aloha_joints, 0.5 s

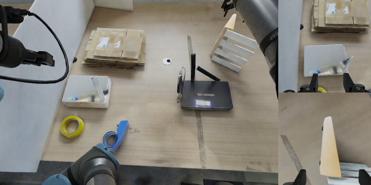R joints -82 -121 -61 -79 84 35, 770 -360 270, 18 -11 -98, -46 -89 2, 82. L joints -46 -55 -111 -86 72 41, 372 361 403, 45 -3 -89, -2 -100 2, 43. Camera 78 20 791, 46 7 -89, 7 -100 -4
[-0.805, -0.951, -1.939, -1.504, 1.260, 0.721, 0.49, -1.428, -2.119, -1.058, -1.382, 1.458, 0.604, 0.94]

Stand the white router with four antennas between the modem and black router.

[-0.805, -0.951, -1.939, -1.504, 1.260, 0.721, 0.49, -1.434, -2.115, -1.090, -1.323, 1.461, 0.571, 0.94]
